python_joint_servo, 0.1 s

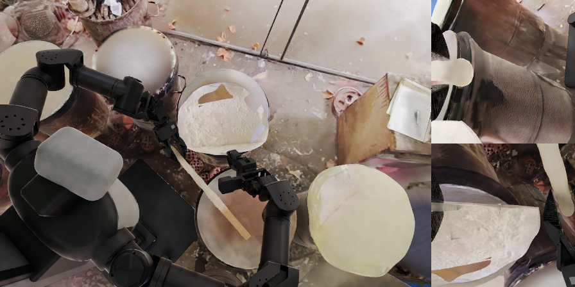R joints 94 -113 -71 -94 2 -34 29, 430 -170 142, 14 67 -73, 56 55 62, 9. L joints -58 48 -83 -111 -131 -32 38, 295 -30 94, -26 -73 -63, 96 -11 -26, 27. Camera 218 -292 1262, 18 17 -97, 68 -73 0
right.servo_j([1.639, -1.978, -1.242, -1.645, 0.038, -0.599, 0.512])
right.gripper.move(0.009)
left.servo_j([-1.010, 0.834, -1.445, -1.940, -2.289, -0.560, 0.668])
left.gripper.move(0.027)

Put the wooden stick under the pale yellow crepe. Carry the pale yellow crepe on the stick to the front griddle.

right.servo_j([1.656, -1.970, -1.228, -1.646, 0.061, -0.597, 0.501])
right.gripper.move(0.000)
left.servo_j([-1.013, 0.834, -1.445, -1.937, -2.292, -0.560, 0.670])
left.gripper.move(0.000)
